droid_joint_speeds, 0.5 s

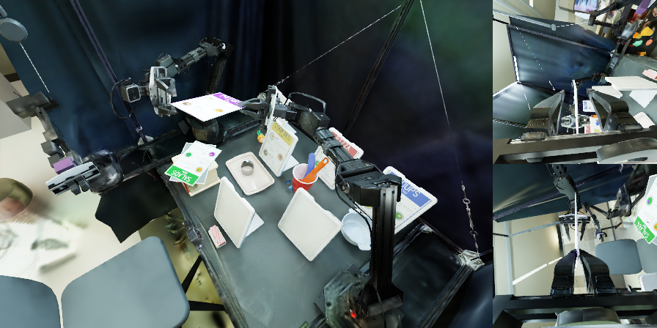R joints -22 33 -29 101 72 6, 9 150 373, -77 62 14, -26 -11 -96, 1. L joints -81 -35 43 99 80 -26, -174 222 417, -4 -99 13, -27 -11 -96, 46. Camera -306 -332 772, 37 53 -77, 82 -58 0

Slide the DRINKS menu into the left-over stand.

[-0.40, -0.57, 0.33, -0.44, 0.24, -0.46, 1.00, 0.00, 0.00, 0.00, 0.00, 0.00, 0.00, 0.25]
